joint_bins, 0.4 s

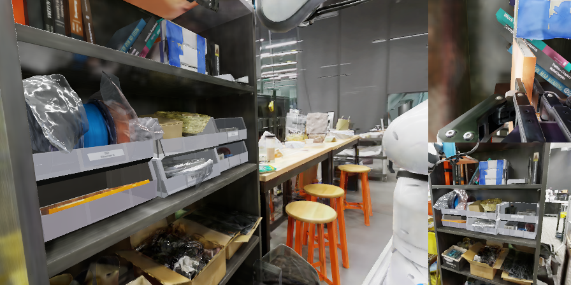R joints -5 -52 20 -145 -12 189 -60, 447 200 955, 98 18 3, 2 3 -100, 13. Camera -25 541 624, 76 -64 -11, -65 -76 -5

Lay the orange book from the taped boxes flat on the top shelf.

109 125 158 112 136 146 139 0
